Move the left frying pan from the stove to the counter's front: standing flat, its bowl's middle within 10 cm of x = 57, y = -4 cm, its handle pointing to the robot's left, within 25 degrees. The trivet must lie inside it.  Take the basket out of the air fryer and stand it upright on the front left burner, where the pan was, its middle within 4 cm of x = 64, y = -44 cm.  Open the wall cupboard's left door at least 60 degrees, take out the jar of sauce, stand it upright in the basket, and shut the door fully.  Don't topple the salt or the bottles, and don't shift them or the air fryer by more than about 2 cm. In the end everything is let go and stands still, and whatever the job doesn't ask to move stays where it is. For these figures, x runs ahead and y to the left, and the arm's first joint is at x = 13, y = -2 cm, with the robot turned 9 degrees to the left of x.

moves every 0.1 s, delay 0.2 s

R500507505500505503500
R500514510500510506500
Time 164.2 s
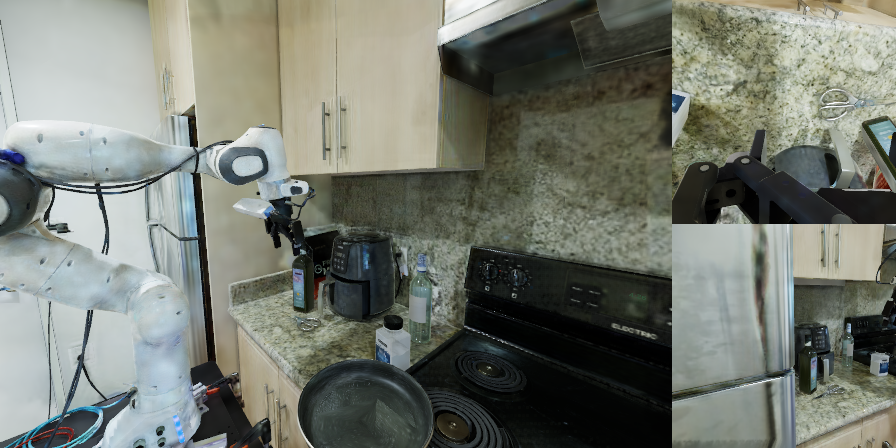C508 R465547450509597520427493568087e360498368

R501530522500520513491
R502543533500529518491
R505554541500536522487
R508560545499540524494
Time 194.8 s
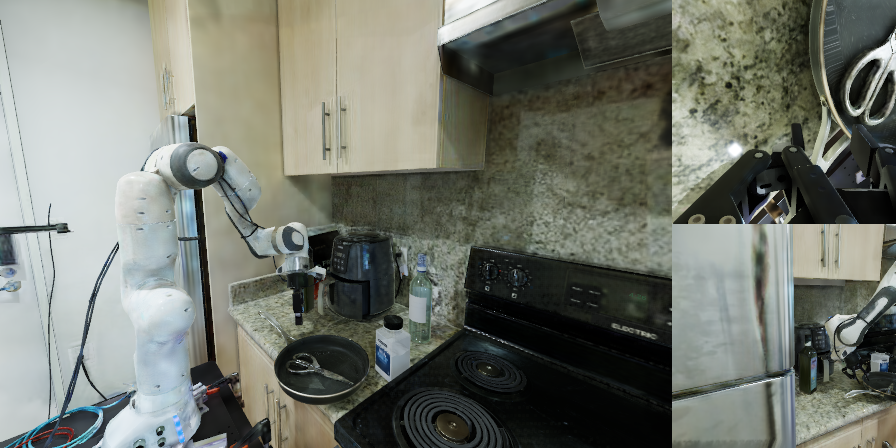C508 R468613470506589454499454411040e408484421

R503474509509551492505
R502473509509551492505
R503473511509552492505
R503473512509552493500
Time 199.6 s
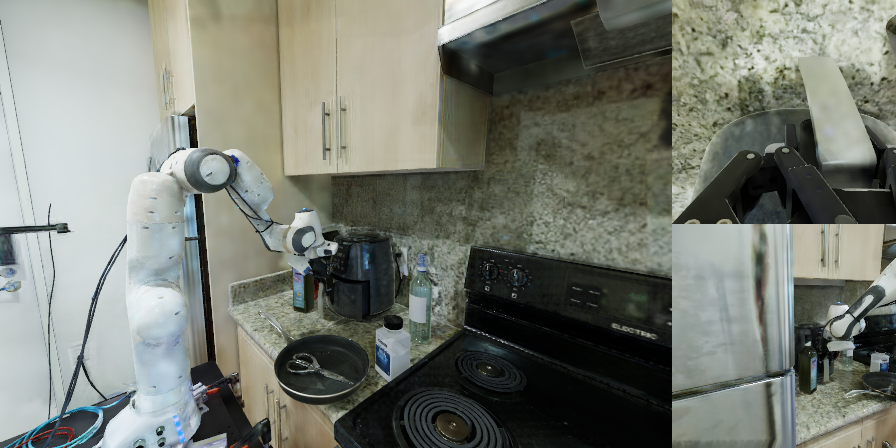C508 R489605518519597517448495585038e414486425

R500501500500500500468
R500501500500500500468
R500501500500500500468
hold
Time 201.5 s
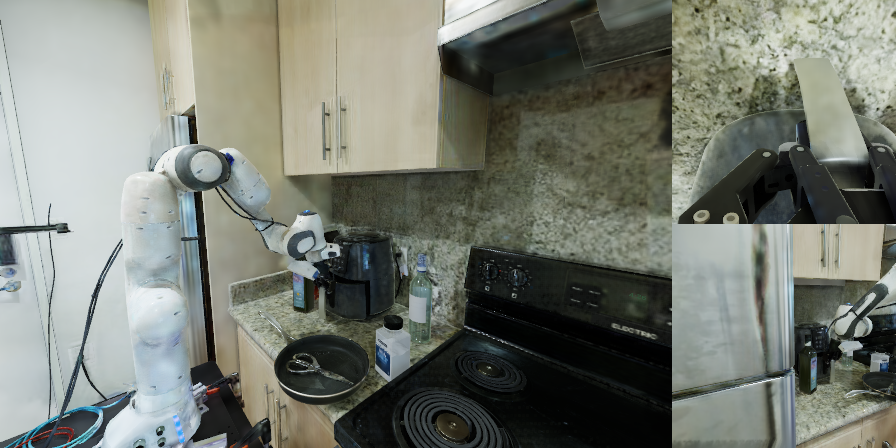C508 R490606510515596522427496568031e411485421

R489495456499489500490
R489495456499489500490
R488495457499490500490
R487495458499491500490
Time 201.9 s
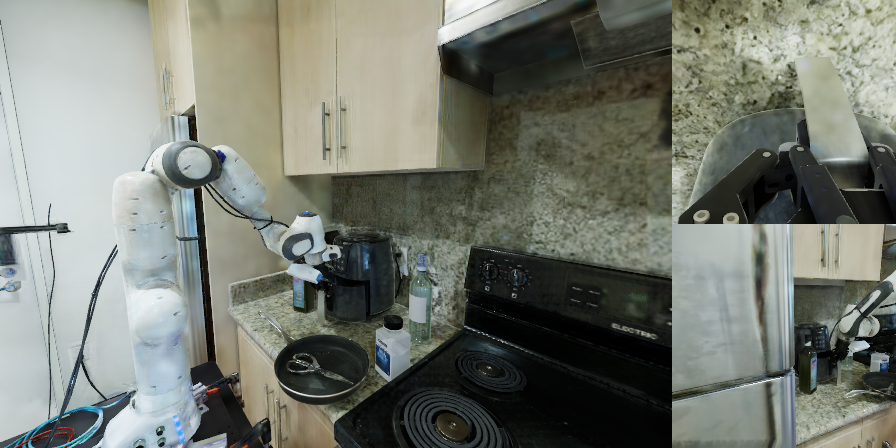C508 R489606501513596523420497560031e408483417

R485495459499493500490
R483495460499494500490
R479495462499496500490
R475495463499499500490
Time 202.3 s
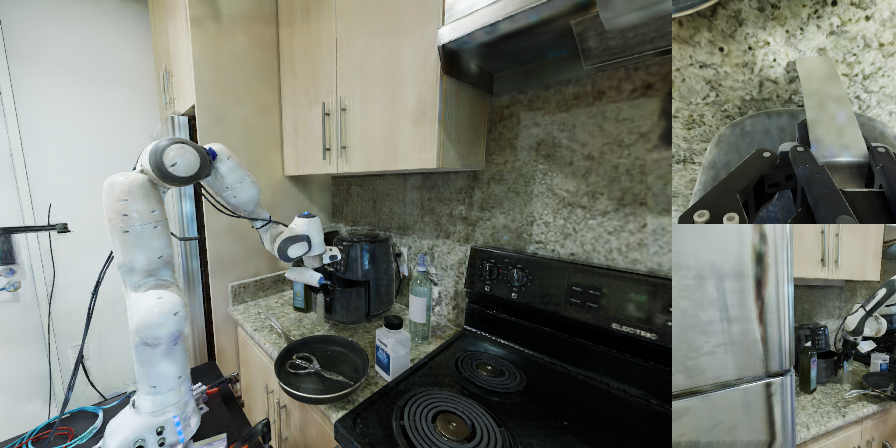C508 R488606494513597523416498555031e404482413

R470495466500502500490
R466495468500505499490
R462495472500508499490
R460495475500510499490
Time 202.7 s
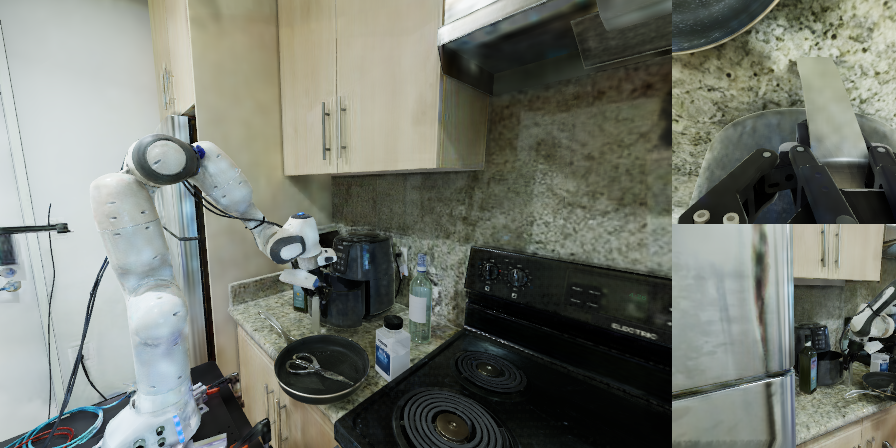C508 R484606488513597522416499555031e400482409

R460495477500509499490
R461495477500509498490
R462496477500506498490
R463495477499504498490
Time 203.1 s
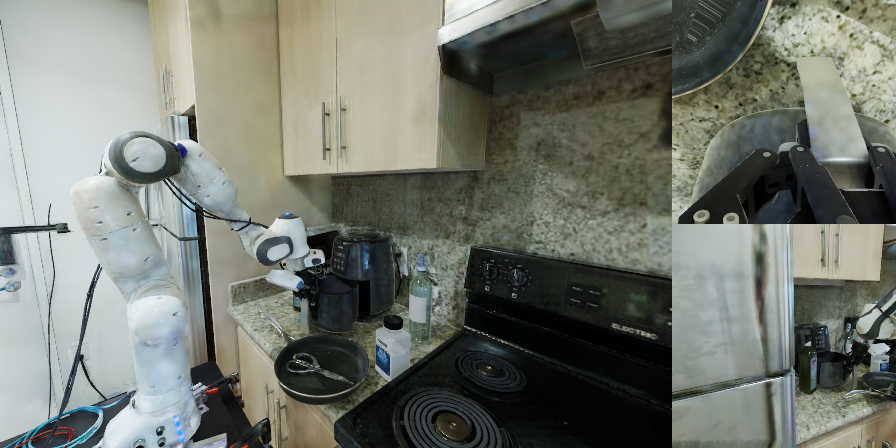C508 R473605484514597521422498562031e391482403

R468496479
R471497481499500499490
R479497485
R485498488
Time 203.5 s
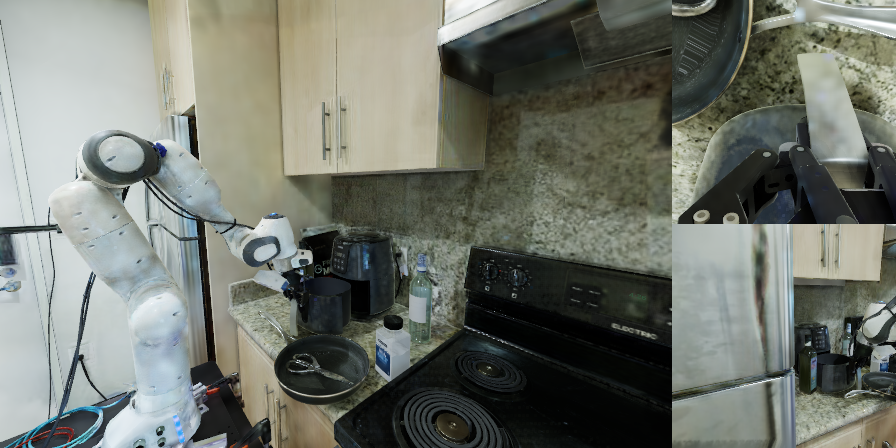C508 R466605481516597520424499564031e384482399

R489498490
R491499492
R492499492
R492499492
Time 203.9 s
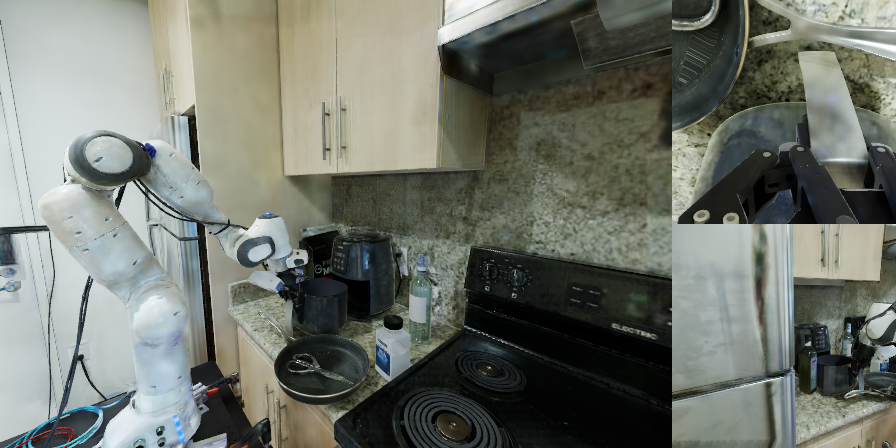C508 R464605479516597520423499564031e380483396

R493499493
R494499494
R497499496
hold
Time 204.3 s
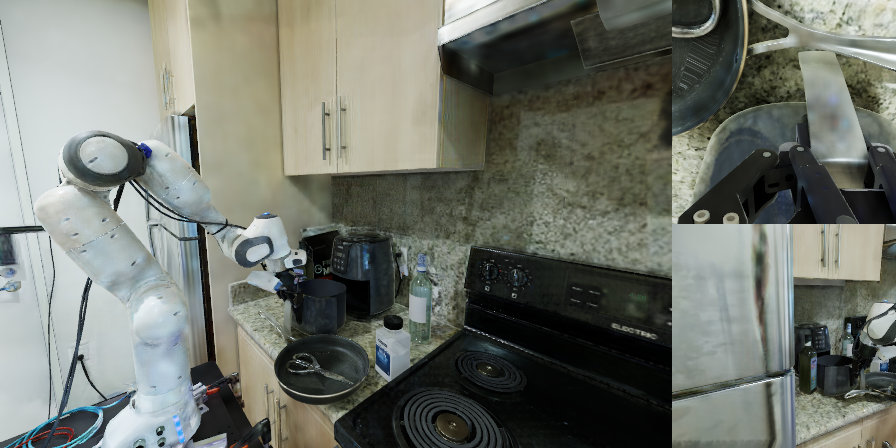C508 R462604478516597520423499564031e378484395

hold
R503500501
R503501501
R503501501
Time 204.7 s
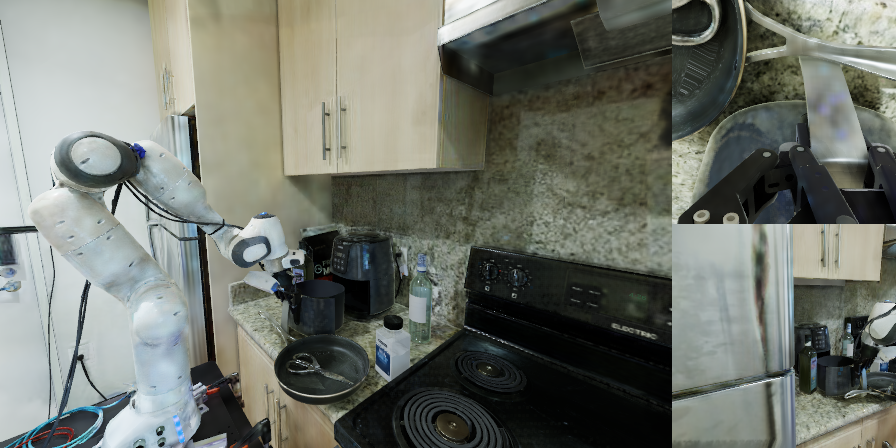C508 R461604477516597520423499564031e377484394

R503501501
R503501501
R503501501
R503501501
R503501502
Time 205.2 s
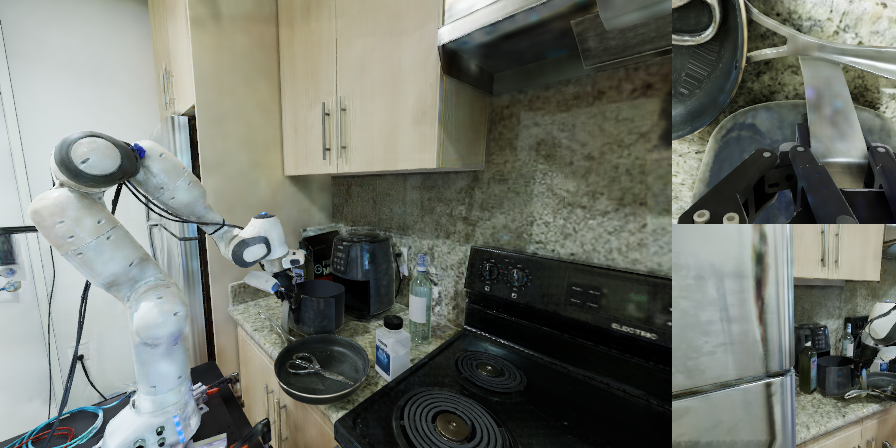C508 R461604477516597520423499564031e377484394

R503501502
R503501502
R502501501
R502501501
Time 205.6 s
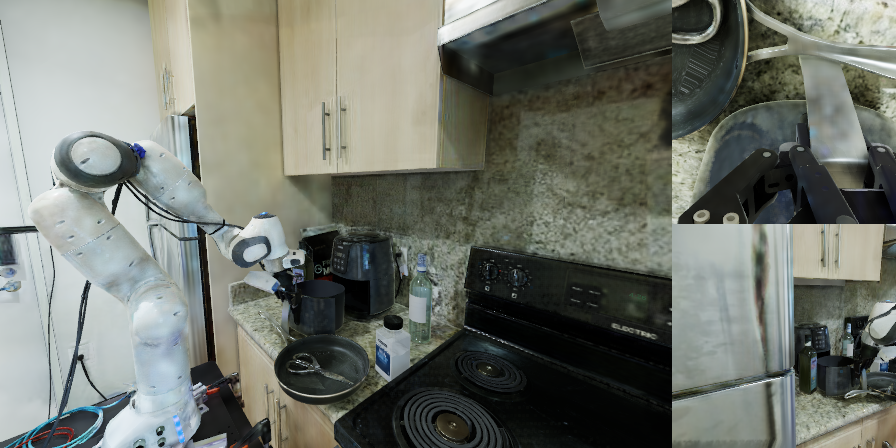C508 R461604477516597520423499564031e377484394

hold
R500502500
R499502500
R499503499
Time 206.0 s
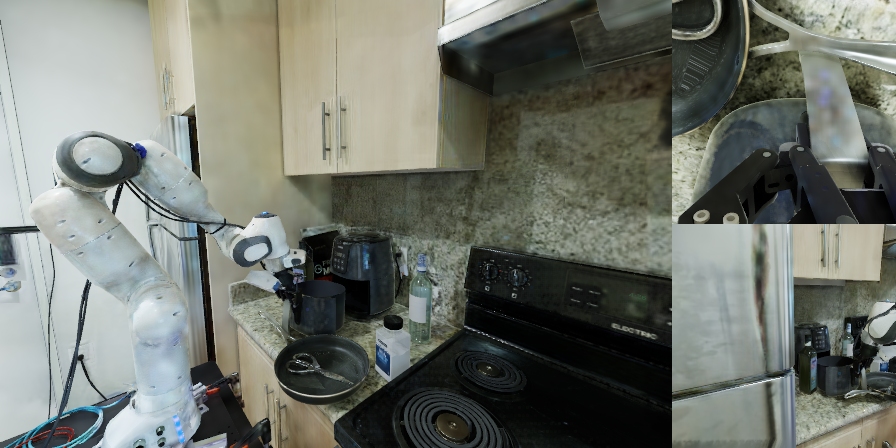C508 R462604478516597520423499564031e377484394

R499503499
R499503499500501500523
R499503499500501500523
R499503499500501500523
R499501500500500500515
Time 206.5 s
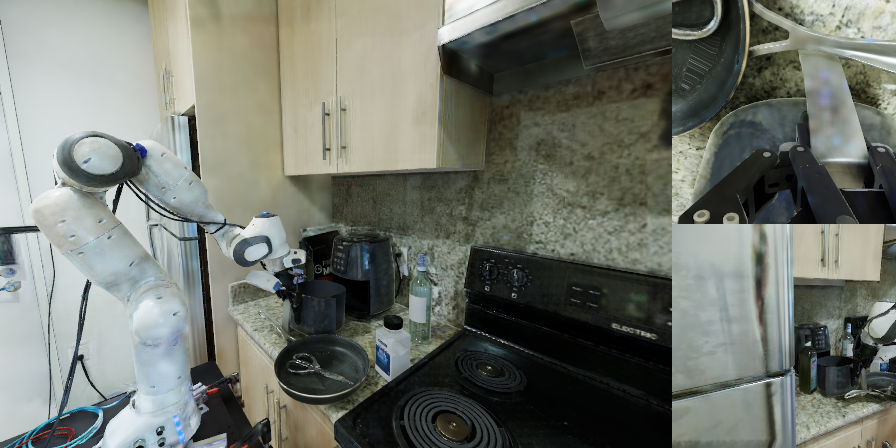C508 R462604478516597520423499564035e377484394

R499498502501500499507
R499496502
R499496502
R498497501
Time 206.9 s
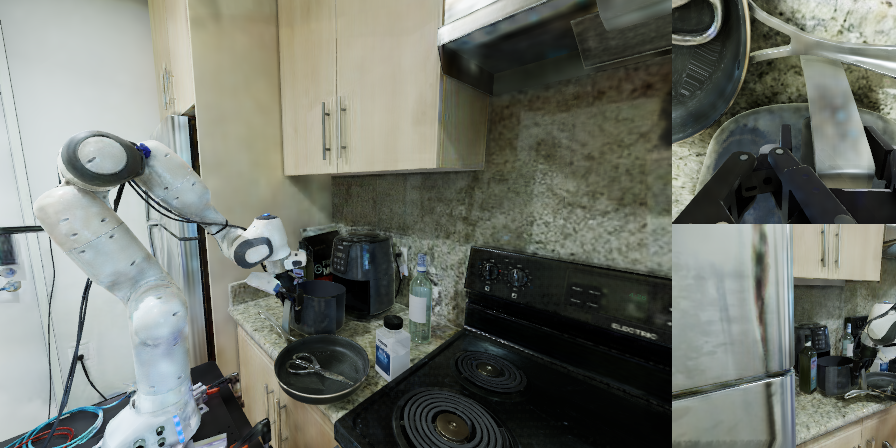C508 R462605477516597520423499564054e378484395

R497497501
R497497500
R497498500
R497499499
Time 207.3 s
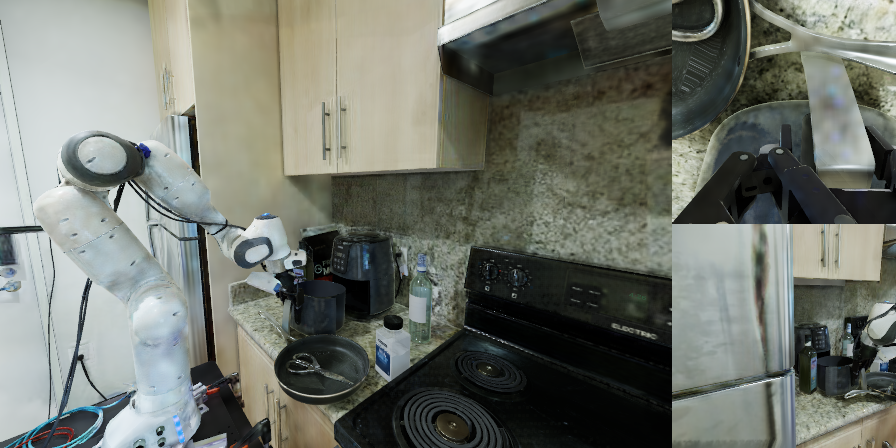C508 R462605478516597520423499564054e378484395

R498493498
R498486498
R498469498
R499454498
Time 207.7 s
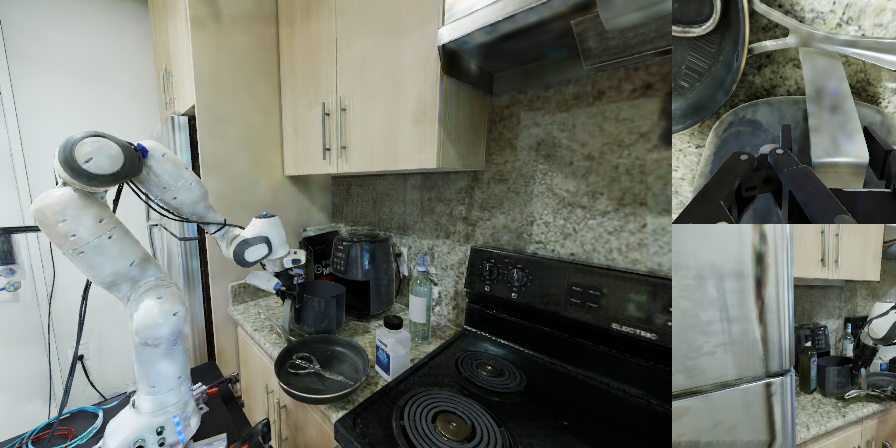C508 R462603478517596521423500564054e377484394

R507446499498501502500
R515444499497502502500
R533457500494504504494
R549472501492506507494
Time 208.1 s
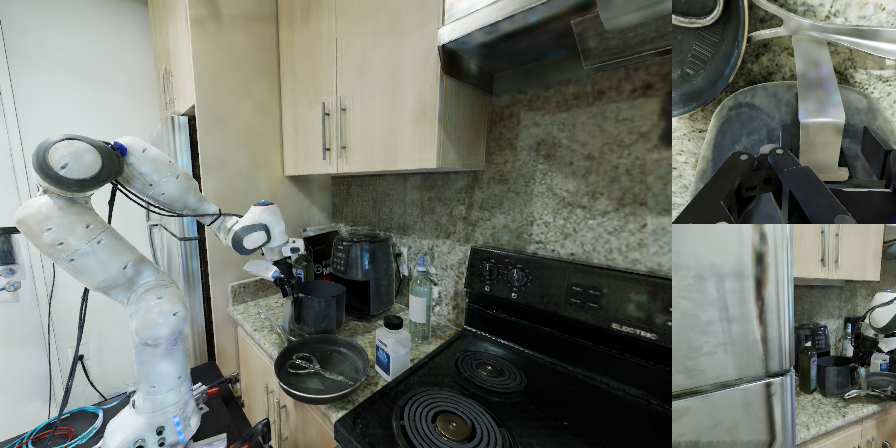C508 R462590479516596521423499564054e372486390

R566488504489507510489
R580499509487508513494
R582508512487508513492
R581512514488507513500
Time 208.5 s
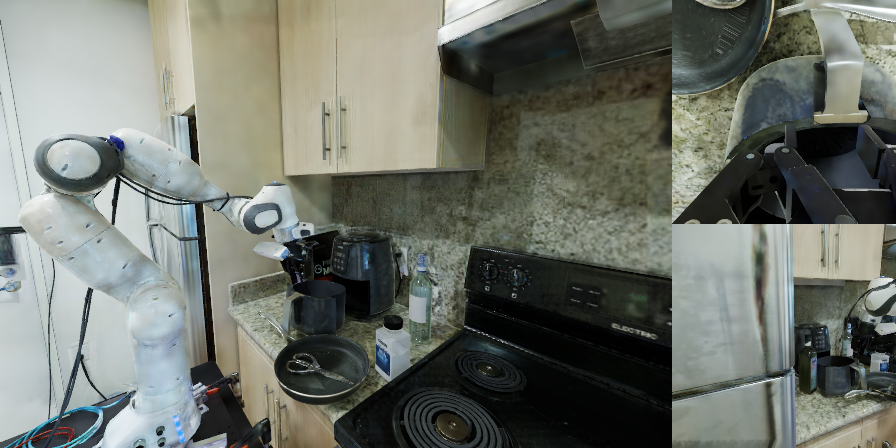C508 R474581479514598514427500568043e377485395

R569517513489506512495
R559517511490505510500
R543517508493504508500
R530516504495503505500
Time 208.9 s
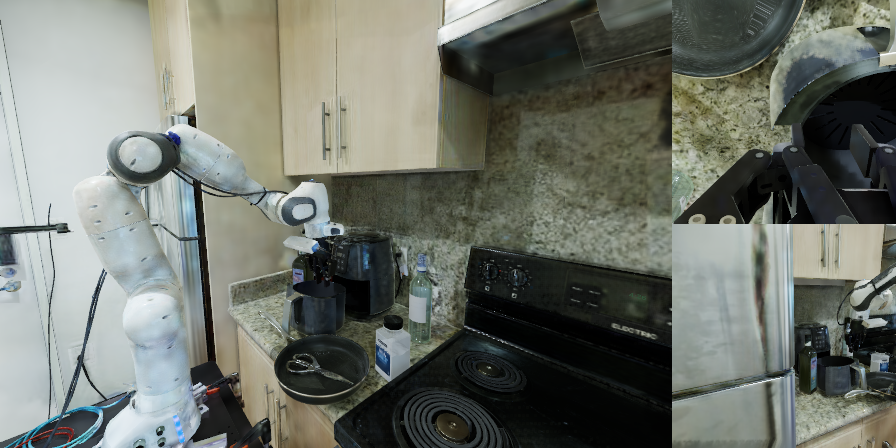C508 R492583482505600505431500572037e396482408

R519512501496502504500
R512507497496502503500
R509504496497502502500
R509502496497501501500
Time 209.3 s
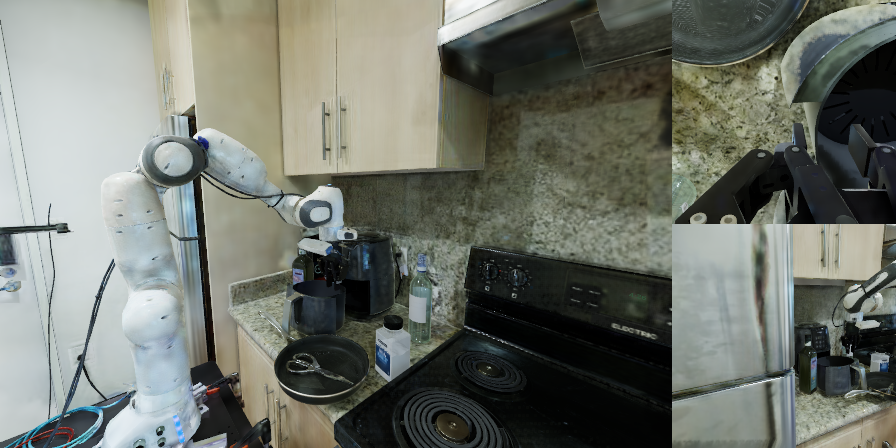C508 R498587484501600502432499573037e406482413

R508502495497501501500
R508503495497501501500
R507503496
R506503498
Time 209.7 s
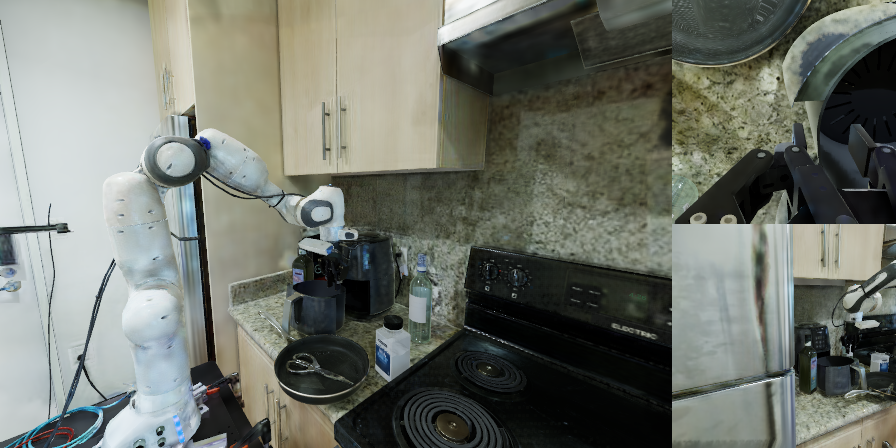C508 R498587484501600501432500573037e407483413

R504503499
R502501500
hold
hold
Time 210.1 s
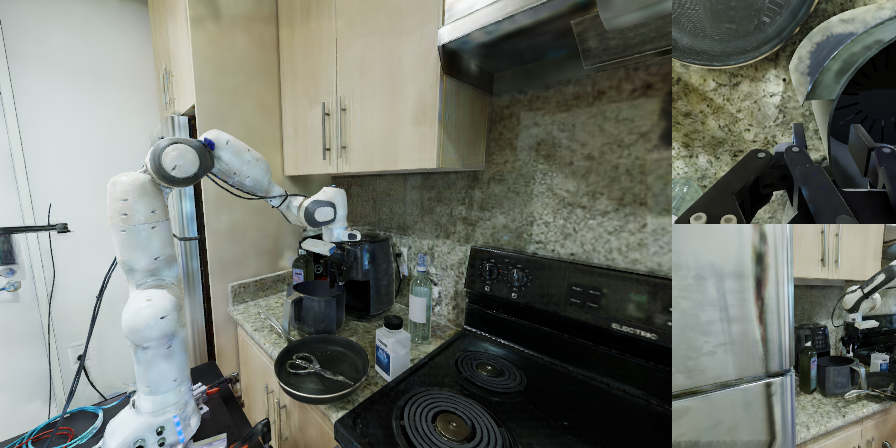C508 R500588483500600500433500574037e408483414

R498499500
R498499500
R498499500
R498499500
R498499500
R498499500
R498499500
R498499500
R498499500
R498500500
R498500499
R498501499
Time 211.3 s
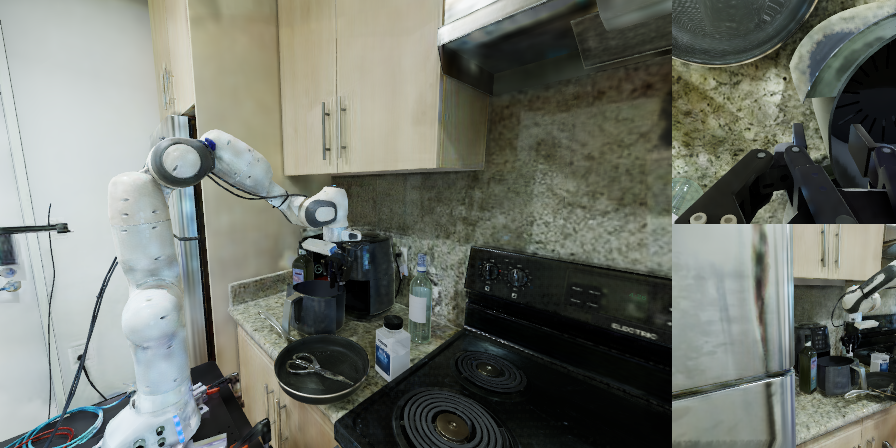C508 R500587483500600500433500574037e409483414

R498501499
R498501499
R497508501500498500500
R496514504500495500500
R497523505500495500500
R500531506501495500500
R503536505501495499500
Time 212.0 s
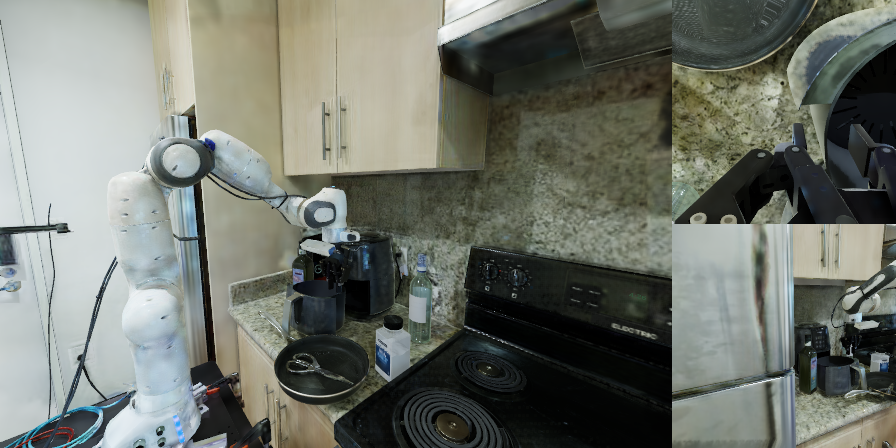C508 R498589483499600499432501573037e409483415

R506539504502496499500
R507534504502496499500
R507527504501497499500
R508517504501497499500
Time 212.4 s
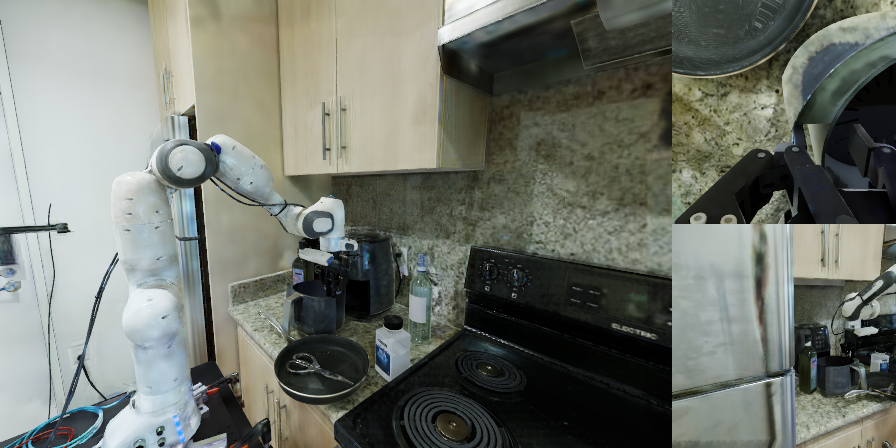C508 R497599484499600499431500572037e411484416

R508510504501497499500
R508506505502498499500
R508504505502498499500
R507504504502498499463
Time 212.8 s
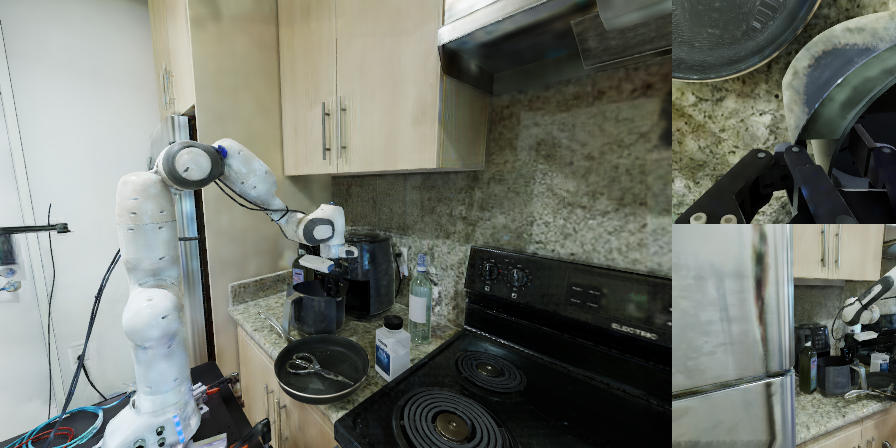C508 R497602483499600498430501572037e412484417

R507504504502498499463
R506505503501498500466
R505504502501498500476
R504503501501499500485
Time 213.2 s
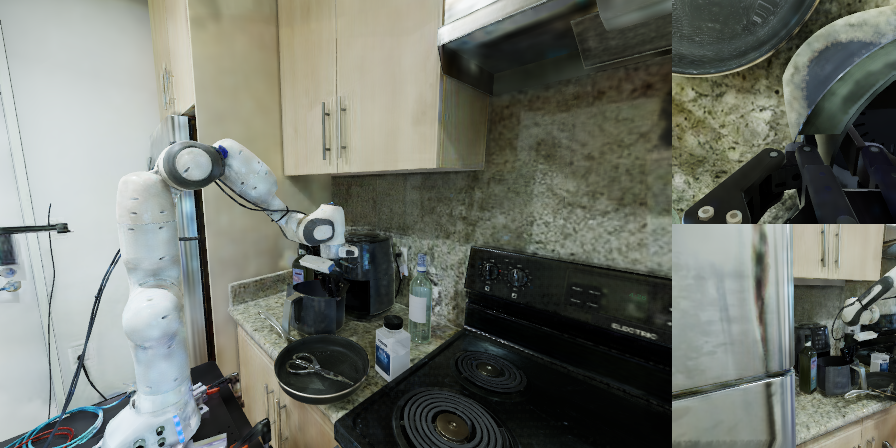C508 R498602484500600499429501571015e413484417

R503500501501500500493
R503500501500500500493
R503500501500500500493
R503500501
R502500501
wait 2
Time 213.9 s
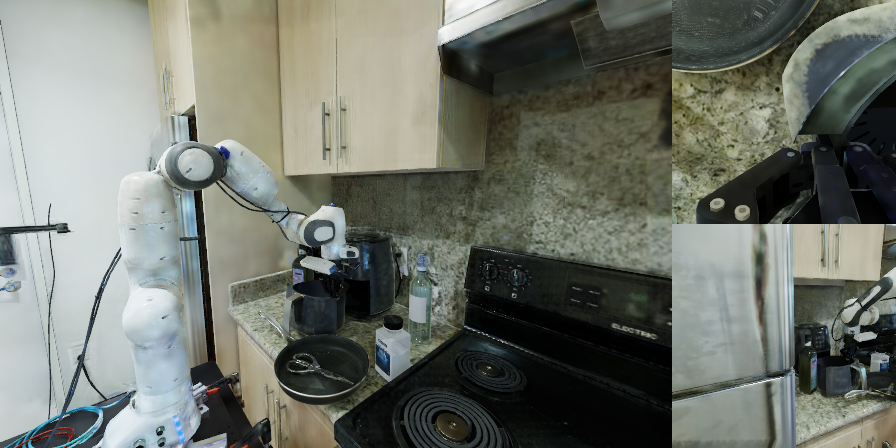C508 R498603485500600500429501570006e414485418

hold
hold
hold
hold
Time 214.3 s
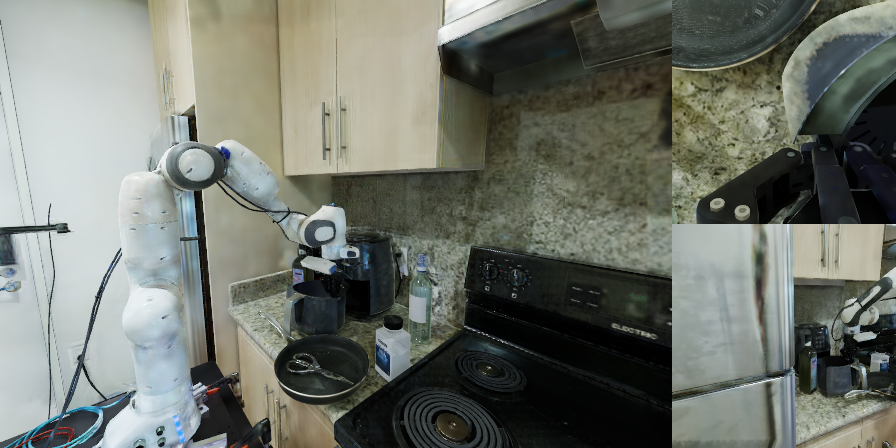C508 R499603485501600500429501570006e414485418

hold
R499492498502500499494
R499484497505500497494
R499467496505500497494
R498449495505500497494
R495432495504501497494
R493418496504501498494
R490416488503502499494
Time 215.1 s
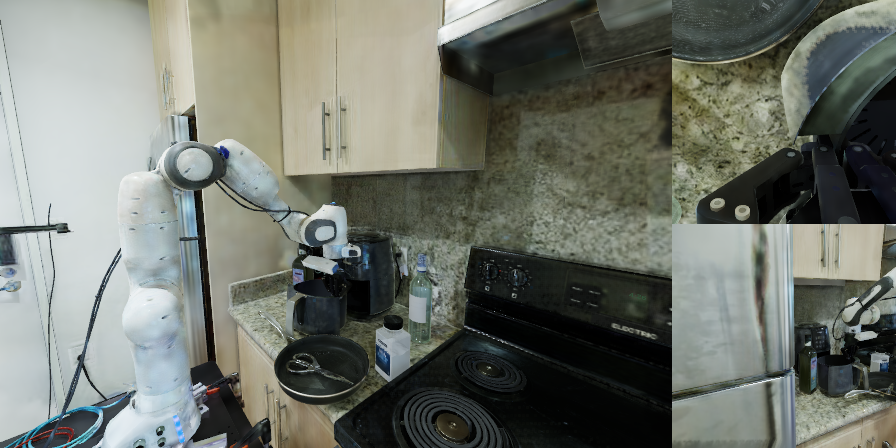C508 R501599484502600502428500570006e412484416

R488421479503502499494
R484434458503503499494
R481445440503504500494
R480454425503505500494
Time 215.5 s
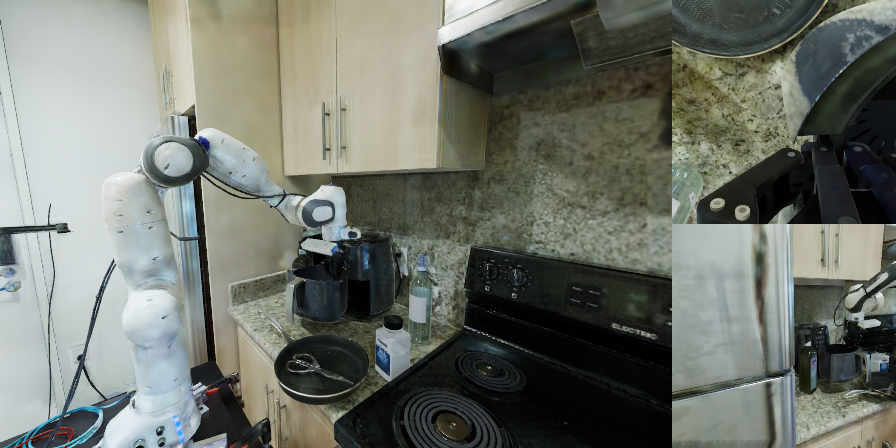C508 R501582479504600502429501570006e404482411

R479459416503505500494
R480463413503505499494
R482465413503505499494
R486468414503506498494
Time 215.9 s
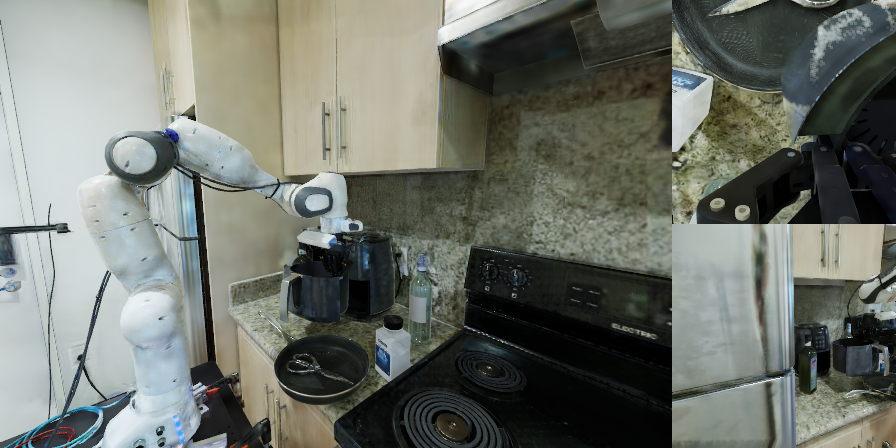C508 R501575457503600502432500573006e394482403

R490471414502506498494
R494473415502506498494
R496475416501506498494
R499476417501505498494
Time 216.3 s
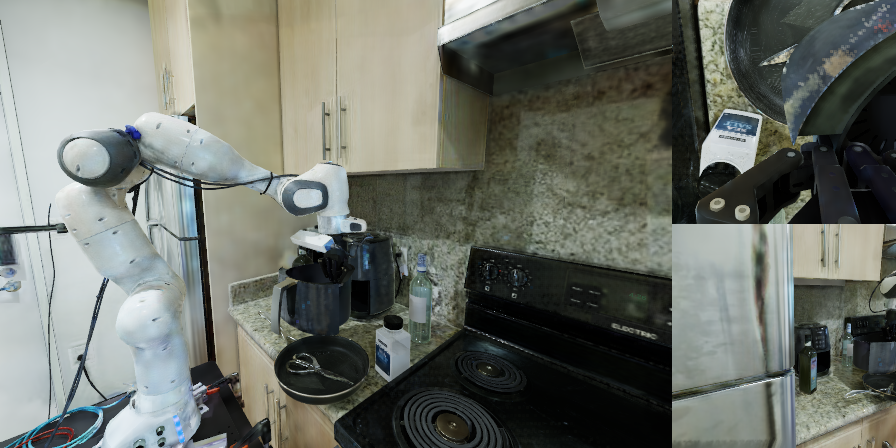C508 R501571430503600503436499577006e385482397

R500476419501505499494
R506477421501506499494
R513476423501506499494
R528476428501506499494
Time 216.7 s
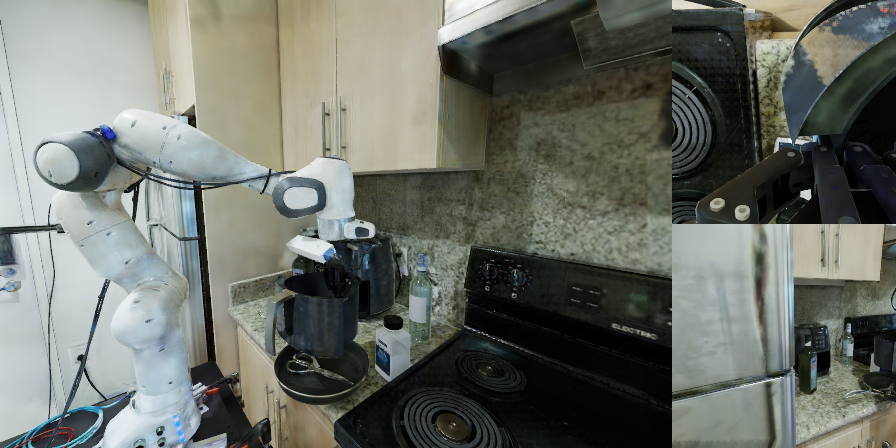C508 R504570404504600503440500580006e384483394

R540478432501506500494
R556482441500507500494
R568486449500507500494
R579489460501507500494
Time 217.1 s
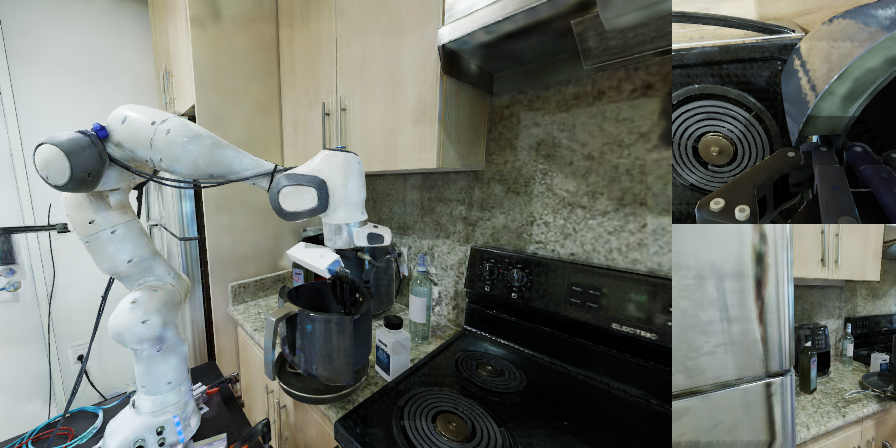C508 R512568381505600503445500584006e392483394

R587491468501507500494
R591492472501507500494
R593492473501506500494
R590491474501506500494
